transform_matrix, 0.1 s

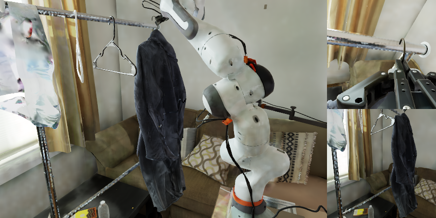R 526 -210 1192, 82 -48 -32, -38 -87 33, 5. Camera -7 840 1078, 41 -87 -28, -90 -43 0
matrix: 0.431 -0.380 0.818 0.526 0.147 -0.865 -0.479 -0.210 0.891 0.326 -0.317 1.192; gripper: 0.005

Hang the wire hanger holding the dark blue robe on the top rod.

matrix: 0.446 -0.373 0.813 0.551 0.132 -0.871 -0.473 -0.215 0.885 0.319 -0.339 1.194; gripper: 0.000
